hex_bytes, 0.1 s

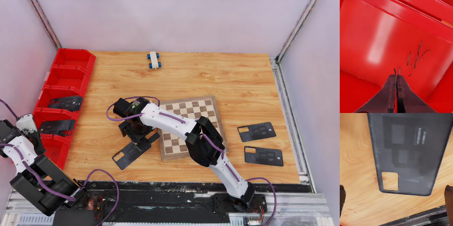R -142 927 382, -9 100 4, 67 9 -74, 91. L -503 922 340, -17 89 43, 94 1 35, 1. Camera 992, 1 87 49, 100 -1 0

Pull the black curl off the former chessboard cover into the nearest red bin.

8008008008008008000138037FF7FD7F88077EEB2F
